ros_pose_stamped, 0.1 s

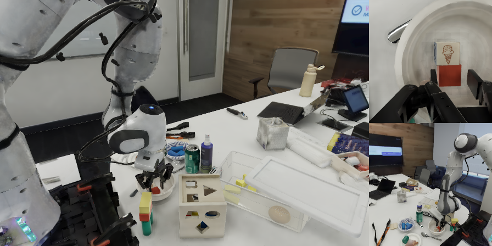R 372 105 44, 2 13 -99, 100 -2 2, 45. Camera 131 -511 636, 46 77 -44, 86 -52 -1
pose: {position: {x: 0.3719, y: 0.1048, z: 0.0441}, orientation: {x: -0.713, y: -0.697, z: -0.056, w: 0.040}}
gripper: {position: 0.0446}

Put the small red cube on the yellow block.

pose: {position: {x: 0.3724, y: 0.1069, z: 0.0345}, orientation: {x: -0.717, y: -0.694, z: -0.057, w: 0.039}}
gripper: {position: 0.0448}
